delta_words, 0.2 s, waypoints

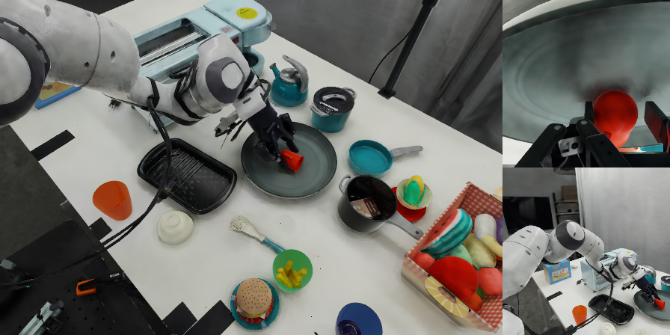R 99 662 512, 55 75 -36, 56 -1 83, 54. Camera 688, 0 81 59, 100 0 0

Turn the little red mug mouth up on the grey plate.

R left 2 near 2 tipaway 0 open 1
